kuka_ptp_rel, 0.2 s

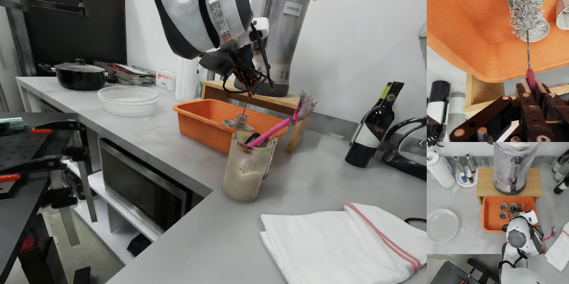R joints -32 34 23 -113 -77 186 56, 713 6 205, 63 13 -77, -11 99 8, 9. Camera 318 -512 299, 43 80 -42, 90 -41 14

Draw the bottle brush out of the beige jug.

PTP_REL {A1 -9.48, A2 -2.31, A3 10.99, A4 -3.69, A5 8.99, A6 -4.05, A7 -10.21}
GRIP(0.2)
